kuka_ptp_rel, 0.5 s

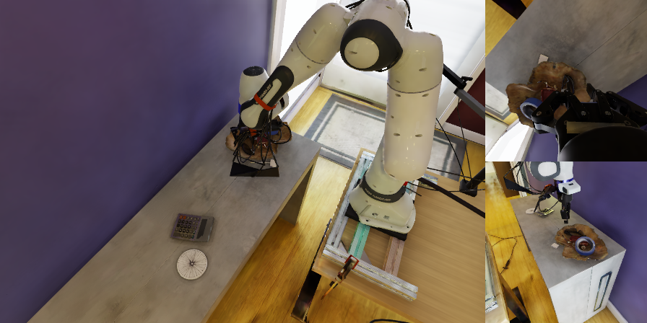R joints 5 18 -7 -137 12 157 33, 512 -29 118, 4 4 -100, 71 70 6, 45. Camera 135 698 1032, 30 -54 -79, -88 -48 0

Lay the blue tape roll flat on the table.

PTP_REL {A1 -13.82, A2 1.57, A3 -0.24, A4 6.91, A5 1.49, A6 -7.19, A7 -29.64}
GRIP(44.5)
